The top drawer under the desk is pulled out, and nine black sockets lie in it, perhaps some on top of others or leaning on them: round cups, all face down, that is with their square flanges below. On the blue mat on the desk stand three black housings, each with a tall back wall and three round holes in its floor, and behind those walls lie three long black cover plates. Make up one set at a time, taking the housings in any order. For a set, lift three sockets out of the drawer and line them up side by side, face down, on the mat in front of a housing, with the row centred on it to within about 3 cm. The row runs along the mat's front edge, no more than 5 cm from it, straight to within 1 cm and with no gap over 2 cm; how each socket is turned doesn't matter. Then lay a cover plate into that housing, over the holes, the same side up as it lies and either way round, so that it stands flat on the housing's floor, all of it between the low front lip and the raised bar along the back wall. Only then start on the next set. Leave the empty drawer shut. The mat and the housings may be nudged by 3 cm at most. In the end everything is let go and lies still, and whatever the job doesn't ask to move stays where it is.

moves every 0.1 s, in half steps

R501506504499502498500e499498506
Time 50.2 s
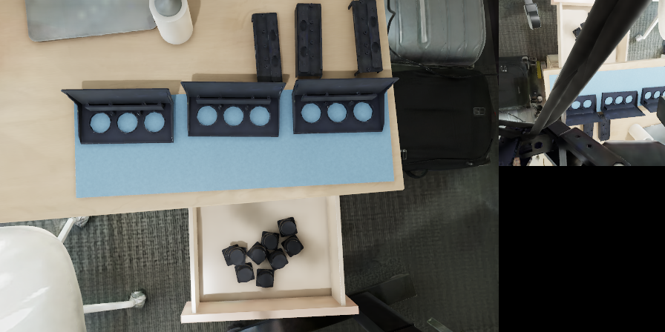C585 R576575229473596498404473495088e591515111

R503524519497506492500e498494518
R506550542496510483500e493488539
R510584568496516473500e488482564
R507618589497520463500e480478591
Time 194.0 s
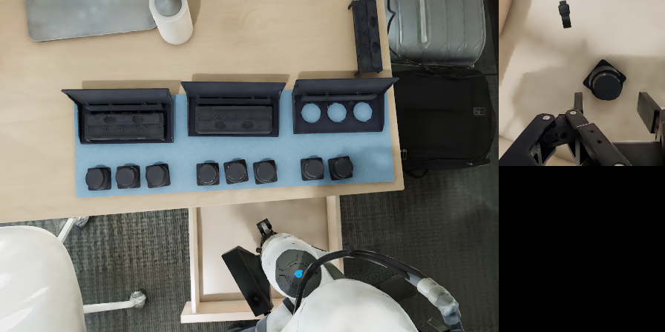C585 R525743222500600501451499587057e538575202

R497582507
R497568507
R495554506
R495534506
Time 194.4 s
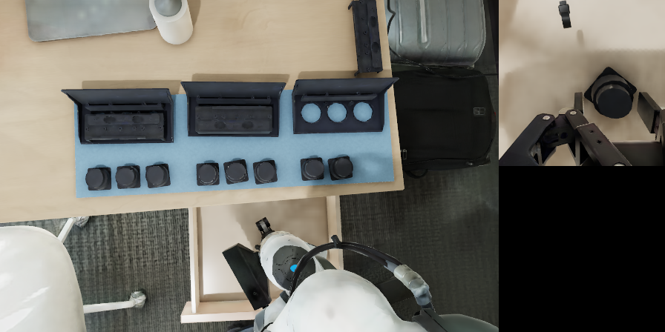C585 R525753222500600501451499587057e537584203

R496518505
R495508503
R497502502
hold
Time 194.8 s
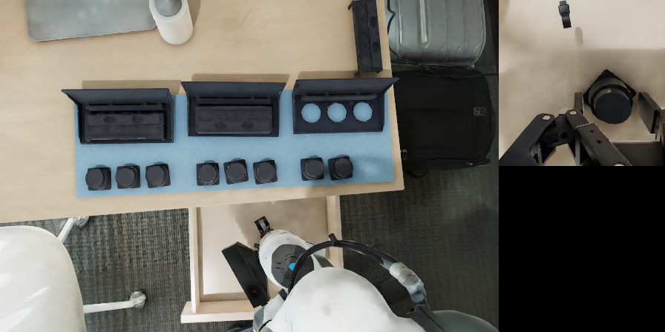C585 R525754223500600502451498587057e537586204

hold
hold
hold
R499502498499500498460
R499502498499500498460
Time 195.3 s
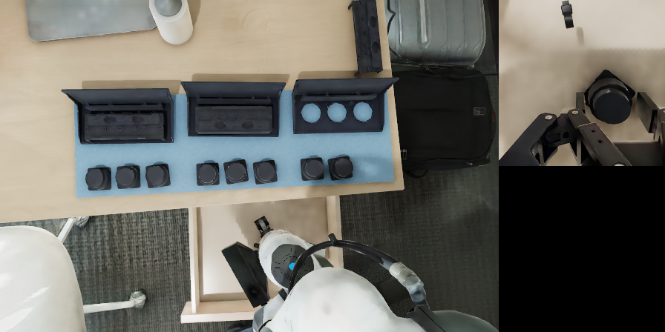C585 R525754223500600502451498587049e537586204

R499502498499500498460
R502500499499500498460
R502500499499500498460
R502500499499500498460
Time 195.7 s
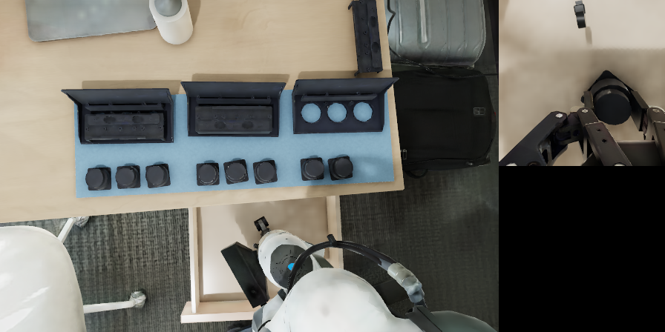C585 R524754223500600502451498587040e537586203

R502500499499500498460
hold
hold
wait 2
R502480499
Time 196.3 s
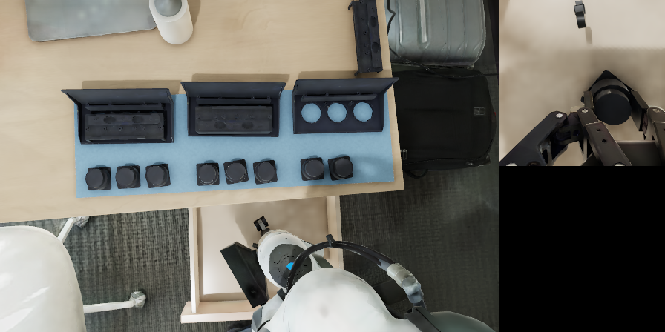C585 R524754223500600502451499587040e536586203

R502458499
R503410498
R505364497
R526320499500498500490
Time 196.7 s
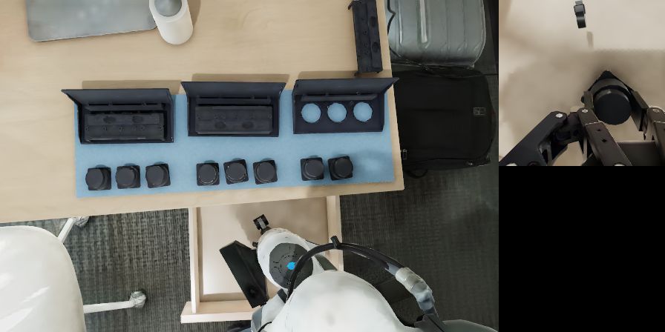C585 R524747225500600502451498587040e538578202

R550294500498496501490
R578284500497492499490
R599282500497488502490
R612286501497486502490
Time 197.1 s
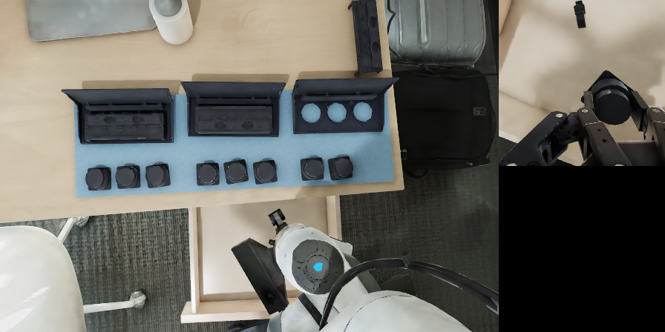C585 R533721229502600502449499586040e547554198

R615290502497484502490
R610300512498482504490
R604308526499482506490
R602334561501480504490
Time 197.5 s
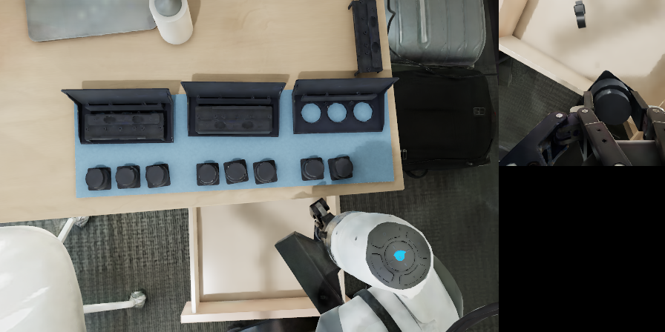C585 R548695235501600500444501583040e568533189

R604360593502480503490
R592406619503480501490
R574444638501482502490
R548494632501484502490
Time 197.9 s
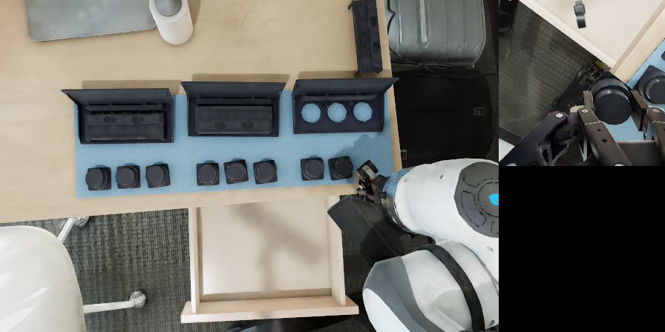C585 R564680251502600500438501578040e580526183

R530532622501486504490
R512564586501490504490
R506580559501494504490
R505578535501496504490
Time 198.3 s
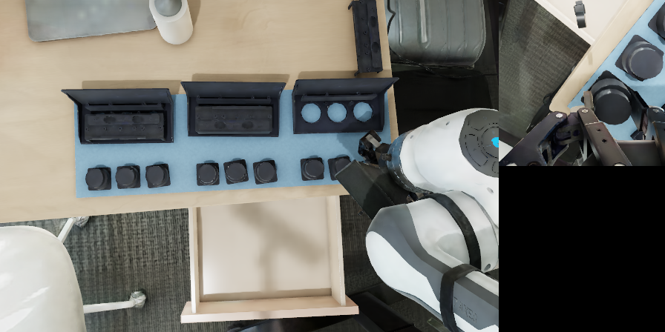C585 R566687262501600498436502577040e582533191

R506566527504494502490
R505544525506494501490
R506528523507494500490
R503512522507494500490
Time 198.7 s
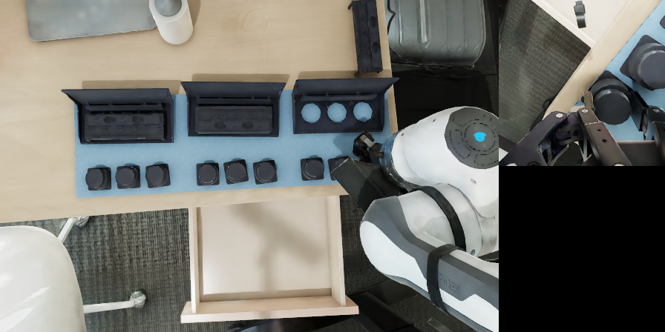C585 R566695262500600497436502577040e582538196

R503502522507494500490
R503500519507496500490
R504500517507496500490
R506500515507496500490
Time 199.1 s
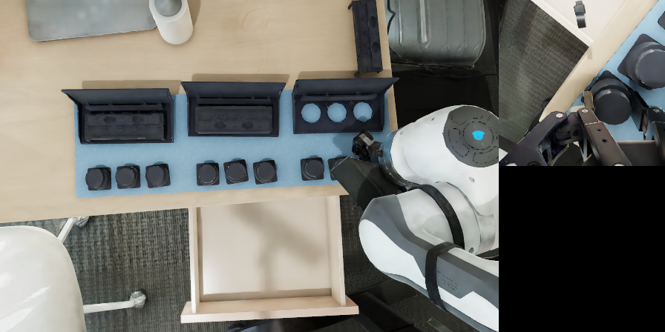C585 R566695263500600497436502576040e582539197

R506500515507496500490
R505500514507496500490
R503500508
R501500504
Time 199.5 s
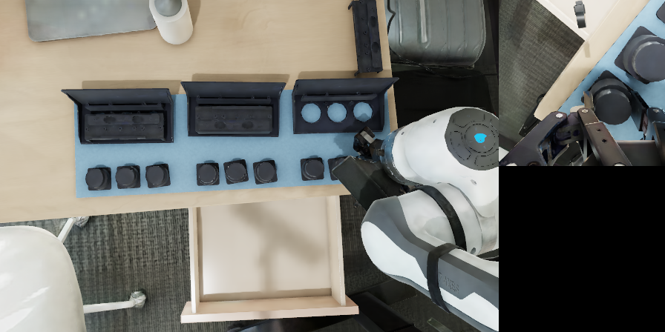C585 R567695265500600500434500575040e582539197

hold
hold
hold
hold
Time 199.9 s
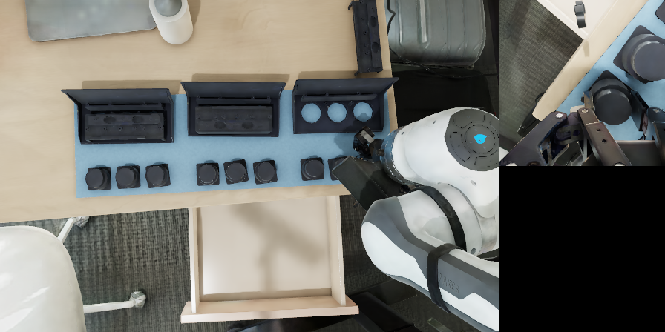C585 R567695265500600501434500575040e583539197

R501498497500500500517
R501498497500500500517
R501498497500500500517
R501500497500500500511
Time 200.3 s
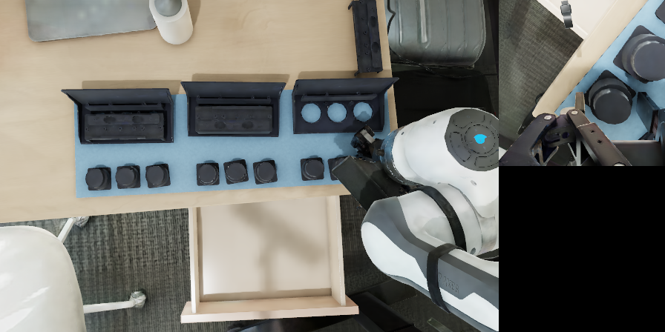C585 R567695265500600501434499575056e583539197

hold
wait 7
R500478500
R500456500
R501414509500496500500
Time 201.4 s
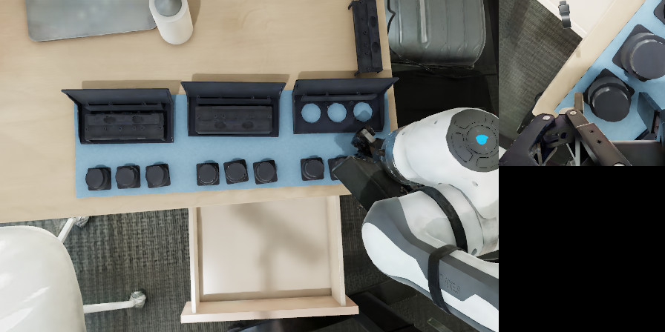C585 R567693266500600502434499575057e583538196

R499378513500492500500
R499368530500478500500
R500370543502468499500
R499398549502466499518
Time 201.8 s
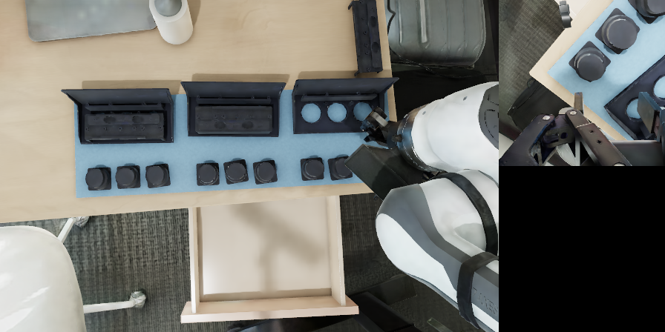C585 R567676272501600505426498567058e583531189

R497426553500468500518
R494452562500466500516
R492466573500462500505
R493476607503448498500
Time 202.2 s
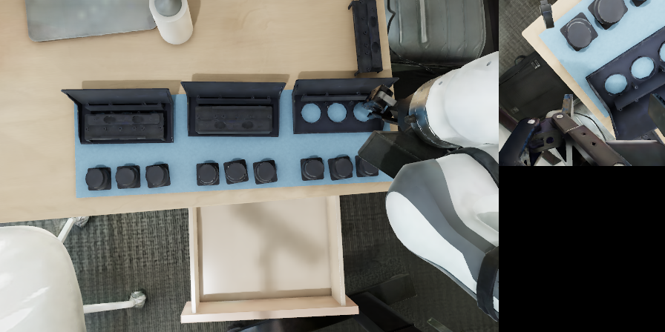C585 R567667281502600509415497552075e584530187

R492484638505438497500
R492492655507434496500
R494500661505434497500
R493510647503440498500
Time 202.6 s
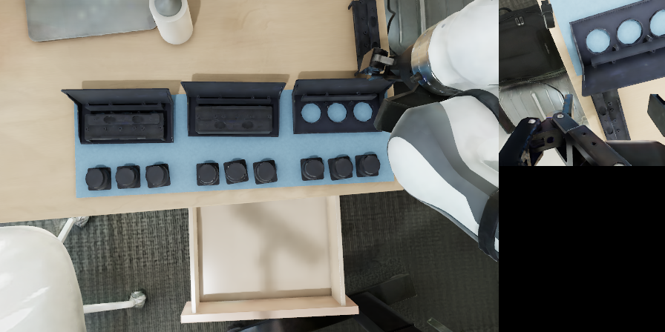C585 R567663301502599515402499521075e586536194

R495514632504446499500
R494524608503458501500
R494530591501468502500
R493542579498478501500
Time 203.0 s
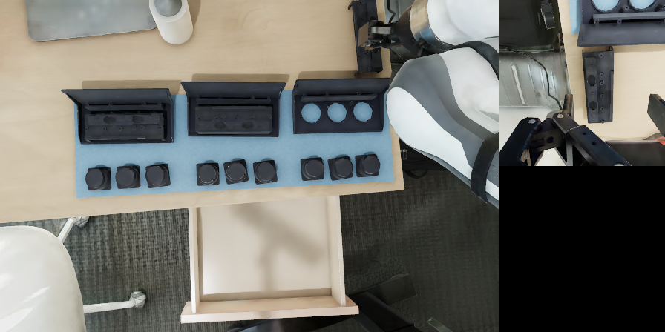C585 R567666315500598518400500500075e588546202

R493550575498484501500
R494548562498490501500
R493542551497492502500
R493528536497494502500
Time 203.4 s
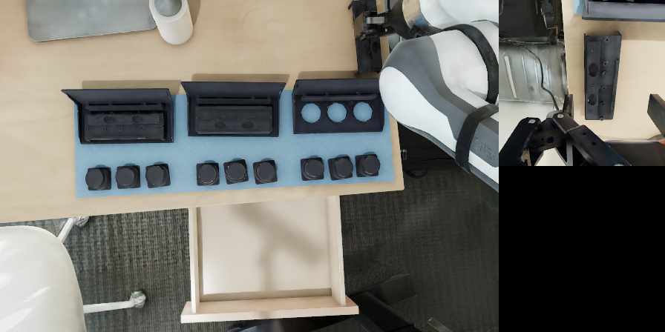C585 R567672322499598519400500494075e588554207

R492514524
R492504517
R493500512
R494500509
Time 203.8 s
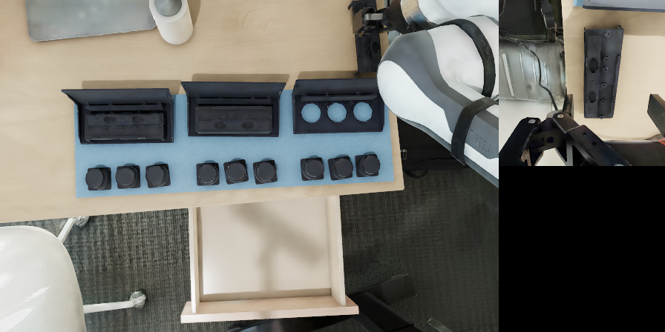C585 R567673324498598519400500493075e588557208

R495502506
R495504506
R496504505
R498504504
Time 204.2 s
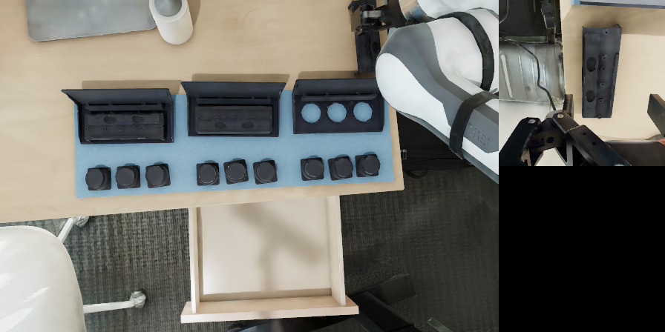C585 R566673325498598518400499493075e588558209

hold
hold
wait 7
R501520504
R501542509
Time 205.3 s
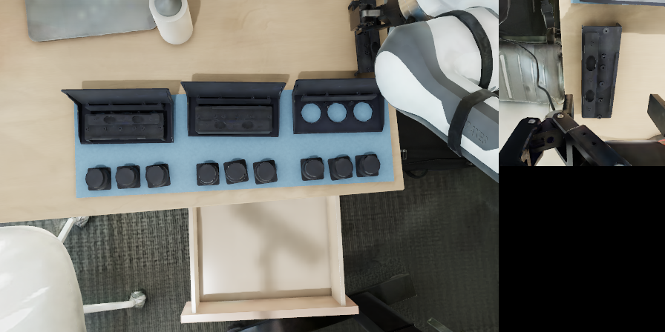C585 R566674325498598517400499493075e588560209

R500570517500502500500
R499590527
R500592532
R502584535
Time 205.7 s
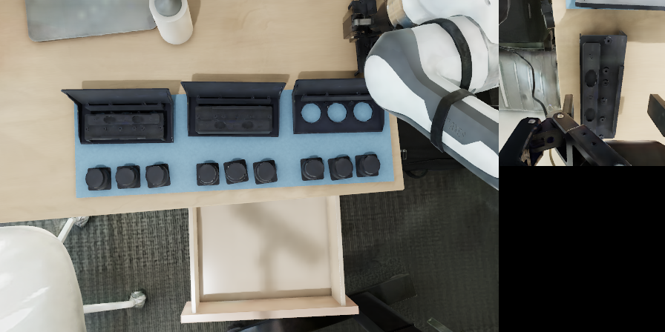C585 R565685325497599515400498494075e588566212

R502568535506500498500
R504552534508500497500
R505532528508500497500
R504518524507500496500
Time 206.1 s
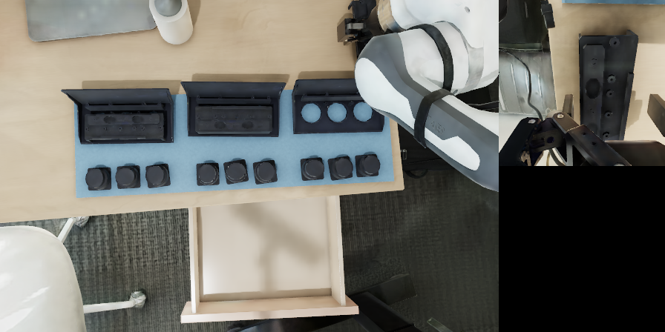C585 R565692327497599515400498494075e587573214

R505508521505500497500
R505504518505500497500
R506504515
R507506510
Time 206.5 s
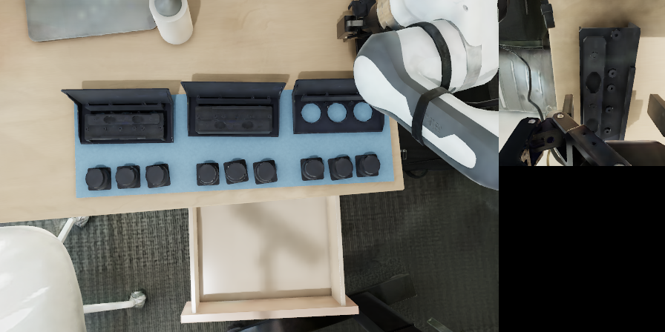C585 R565692328497599516400498494075e586575214

R506508508
R502506506
R501504504
hold
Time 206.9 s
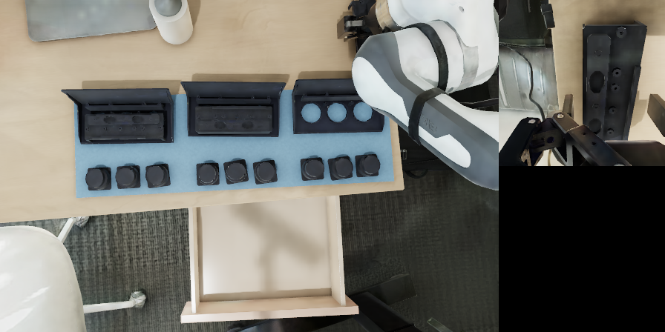C585 R566693329498599517400500493075e586576215

hold
hold
hold
hold
hold
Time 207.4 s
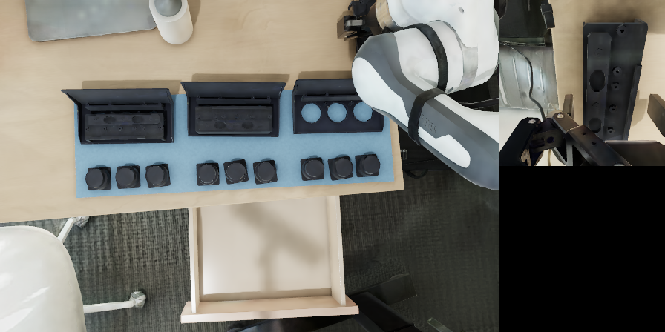C585 R566693330498599517400500493075e586576215

R499498498500502500460
R499498498500502500460
R501498497500502500460
R501500497500500500460
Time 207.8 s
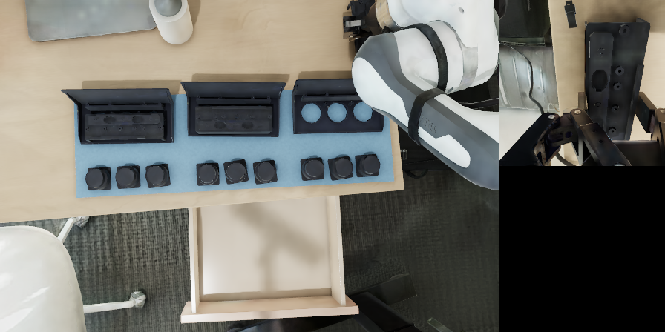C585 R566693330498598517400500494050e586576215

R501500497500500500460
R501500497500500500460
R501500497500500500460
R501500497500500500460
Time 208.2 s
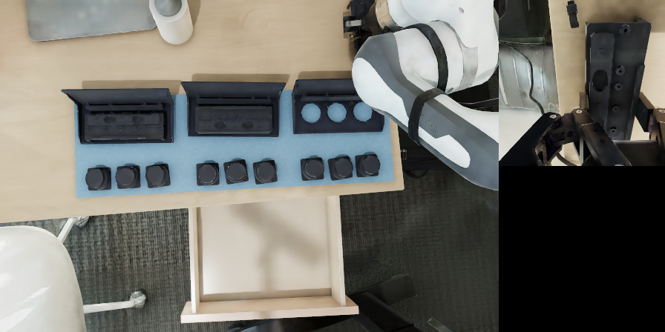C585 R566693330498598518400500494049e586575215

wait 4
R500478500
R499458503
R499414503
R499376503
R498358494
